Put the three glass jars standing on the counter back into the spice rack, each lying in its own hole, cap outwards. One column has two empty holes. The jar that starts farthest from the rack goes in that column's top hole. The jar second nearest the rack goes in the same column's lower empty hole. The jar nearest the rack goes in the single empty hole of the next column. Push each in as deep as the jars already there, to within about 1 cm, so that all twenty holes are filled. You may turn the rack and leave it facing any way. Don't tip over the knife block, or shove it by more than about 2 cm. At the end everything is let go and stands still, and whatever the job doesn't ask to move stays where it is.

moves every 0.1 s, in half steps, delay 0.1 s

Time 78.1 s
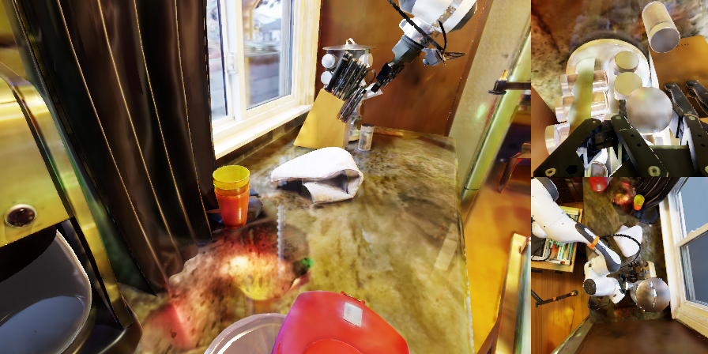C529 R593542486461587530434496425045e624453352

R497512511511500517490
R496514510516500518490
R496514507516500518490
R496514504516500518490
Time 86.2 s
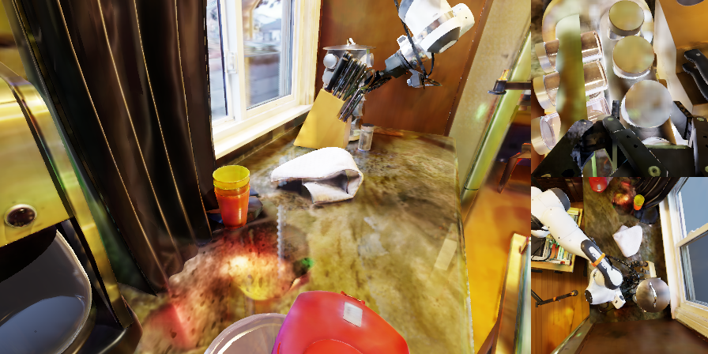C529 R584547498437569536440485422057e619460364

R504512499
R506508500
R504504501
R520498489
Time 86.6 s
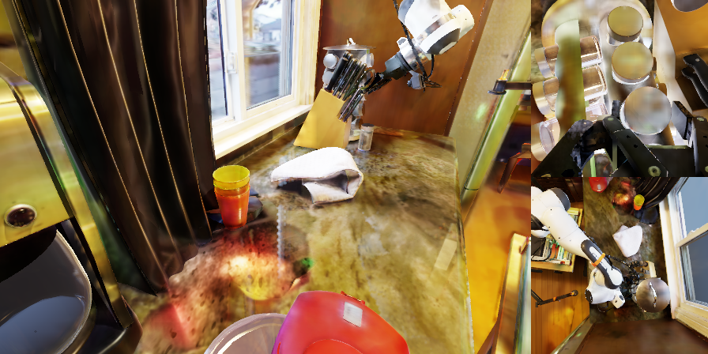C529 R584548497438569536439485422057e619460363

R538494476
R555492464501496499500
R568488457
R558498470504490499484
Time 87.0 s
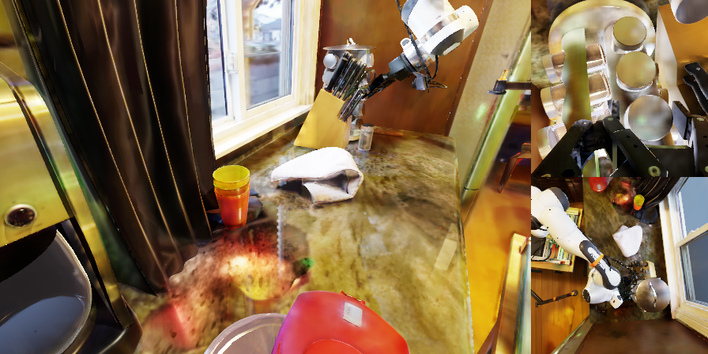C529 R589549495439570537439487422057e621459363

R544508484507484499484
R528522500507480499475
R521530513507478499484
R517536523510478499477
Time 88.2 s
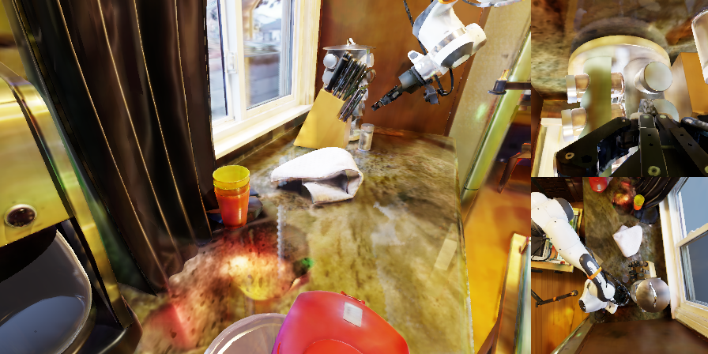C529 R598561498436570531456500410000e621465371

R485504530503494506500
R485500527501496504500
R482498527500496506500
R482498527500498506500
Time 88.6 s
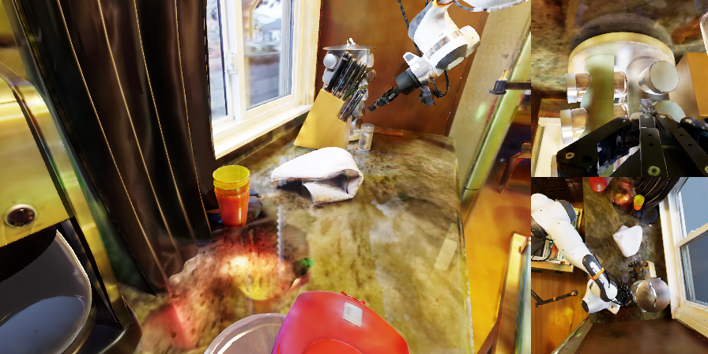C529 R596562500436570531457501410000e620467373

R485498524500498506500
R489498523
R493498518
R496496518
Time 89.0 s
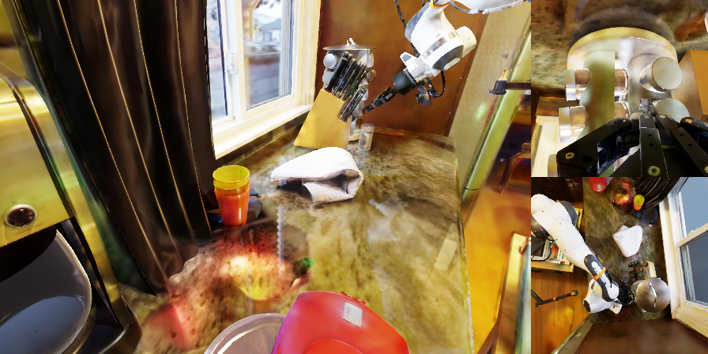C529 R594562501436570531458501409000e620468374

R497496517500500506500
R497496517500500506500
R497498514
R497500508
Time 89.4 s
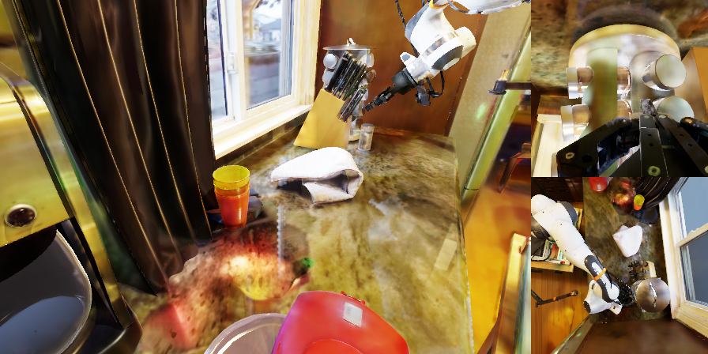C529 R594561503435569531457501409000e620469375

R497500506
hold
hold
hold
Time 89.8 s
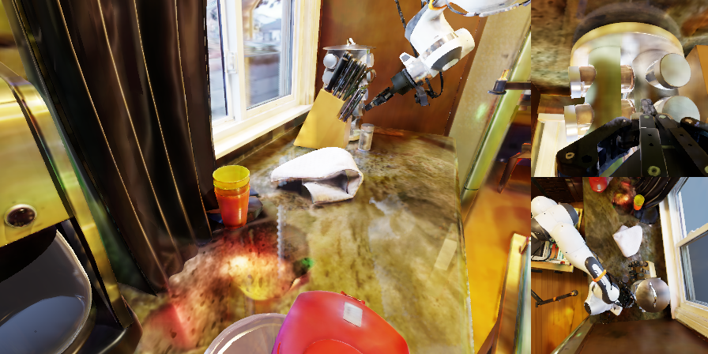C529 R594562504434568531458500409000e620470376

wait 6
R496500490
R490500484500500503500
R484502479500500506500
R481502473501500507500
R483502472503500508500
R484498470506500508500
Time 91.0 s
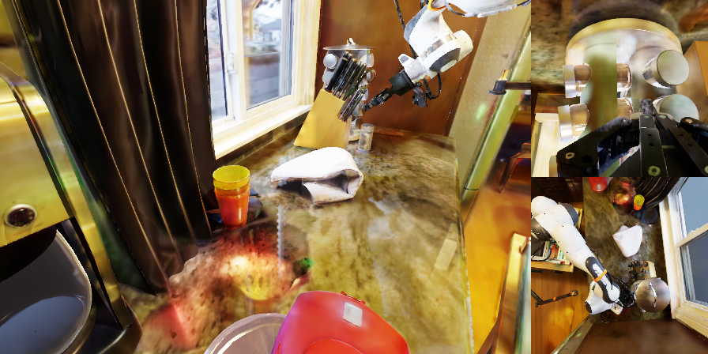C529 R591562503432567531457498410000e620470376

R484496470509498508500
R484494468509498508500
R483496469510498507500
R484496470510498507500
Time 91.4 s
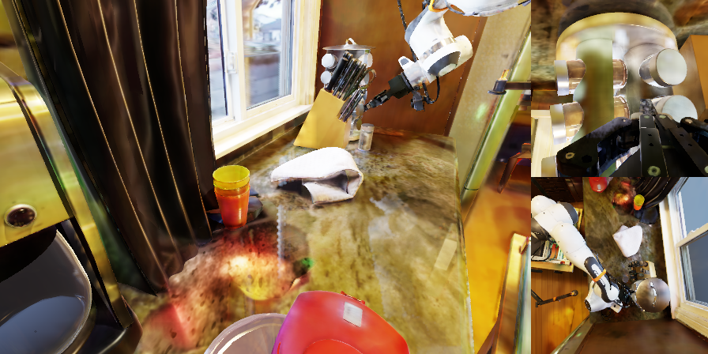C529 R589563501429563532457497410000e620469375

R486496472510498507500
R487496473510498507500
R486496475509498506500
R486496475509498506500
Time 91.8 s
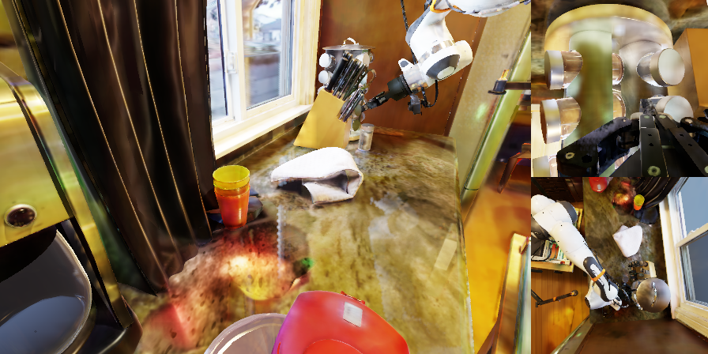C529 R586563500426559533457498410000e620468374

R486496475509498506500
R487496476507498504500
R489496477506498503500
R490496479507498501500
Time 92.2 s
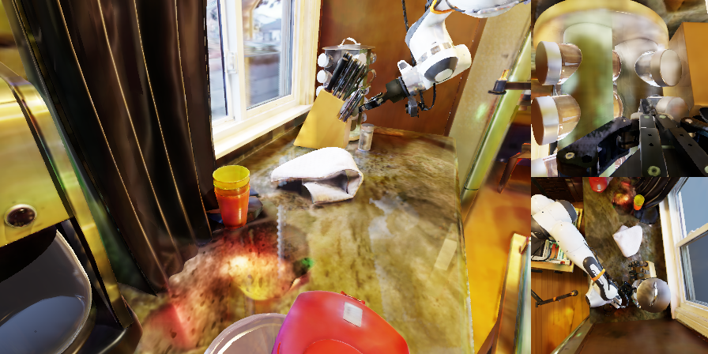C529 R583563498425556534457497410000e620468374

R490496479507498501500
R490496479506500500500
R487496479
R483496477
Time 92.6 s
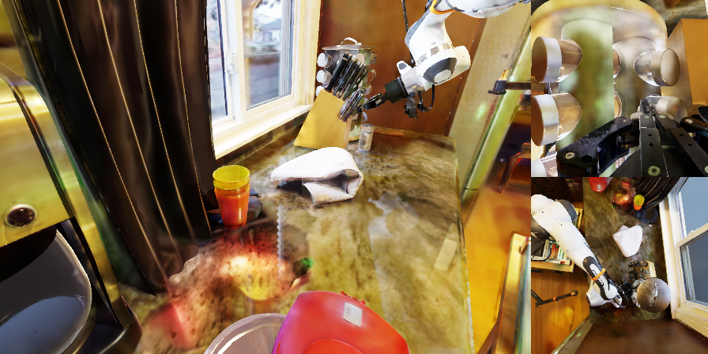C529 R582563498424555534457497410000e620468374

R483496477504498499500
R484496479504498499500
R486496477504498499500
R486496477504498499500
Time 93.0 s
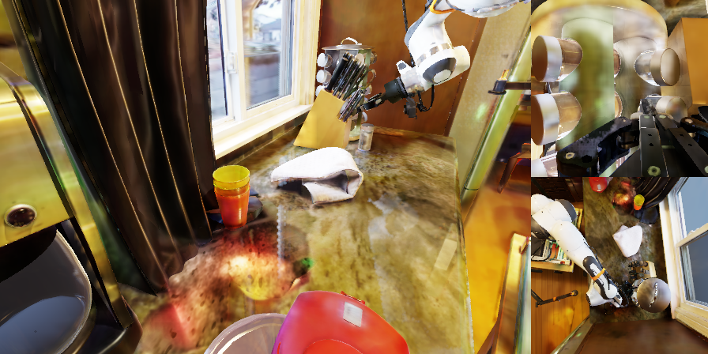C529 R582562498424555535457498410000e620467373

R486496477504498499500
R486498477506496500500
R486498477
R486498477
R487500482
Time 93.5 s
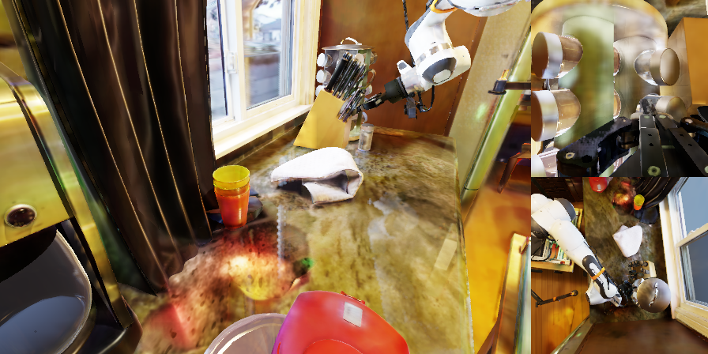C529 R581562497425555536457500410000e620466372

R489500486
R493502490
R494502494
R497502497
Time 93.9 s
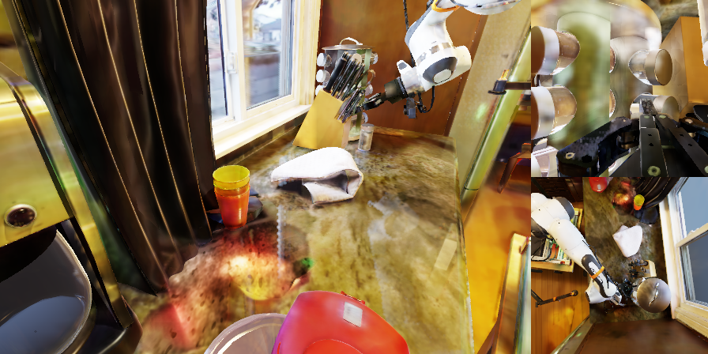C529 R580562496424554536458500409000e620466371

hold
R506502506
R511502508
R513502507
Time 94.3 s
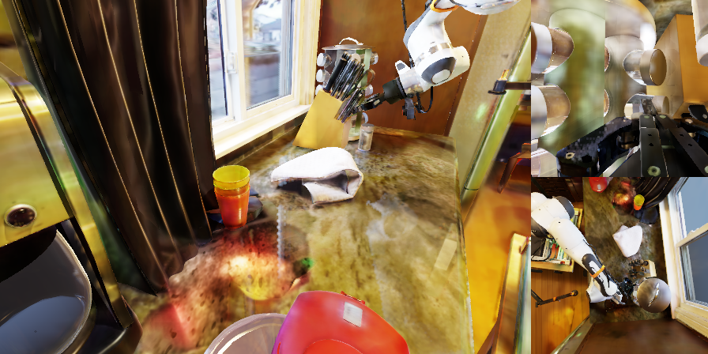C529 R579562494423554534459500409000e620465371

R513502507
R511502508
R511502508
R527500504494504494500
R541500498487508490500
R565500500477512486500
R579496502470514482500
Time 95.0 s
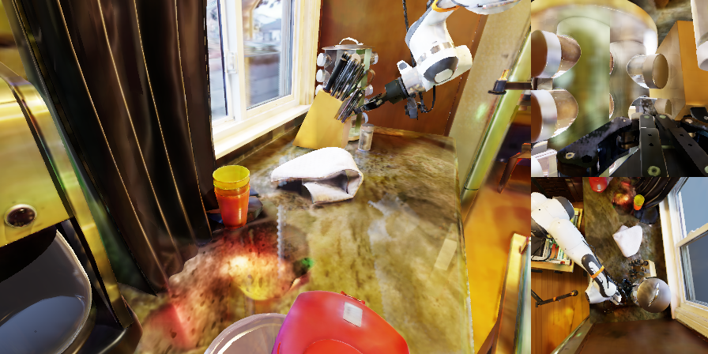C529 R583563494426558534457497410000e621465371

R585490522469516480500
R584486543472516480500
R577486559474516483500
R570494575476514485500
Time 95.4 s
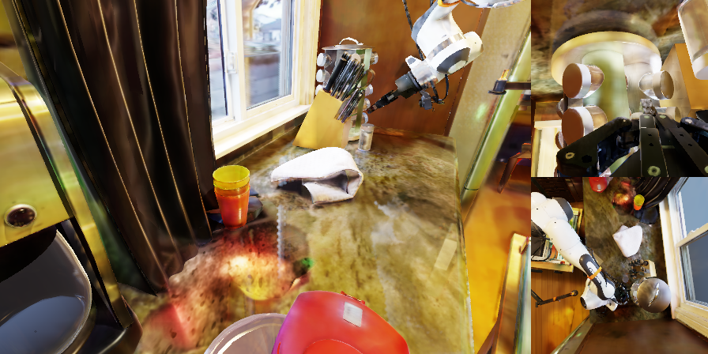C529 R596561497433568531450490414000e622465372

R567504586474514483500
R551512582479512485500
R532516590482510485500
R512518596484508487500
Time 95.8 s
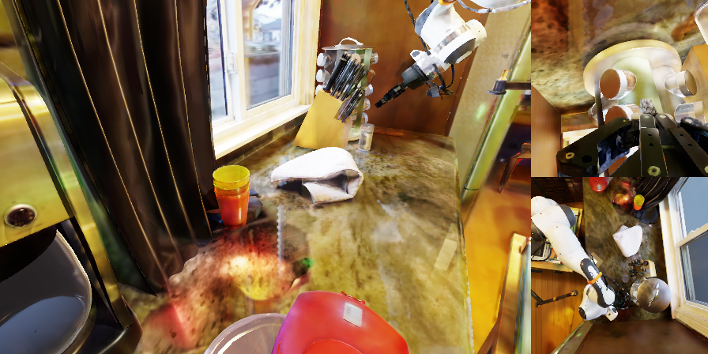C529 R605560505438574528445485418000e623470377

R489516585489504489500
R474516572491504492500
R472514545493502493500
R475510523494502494500
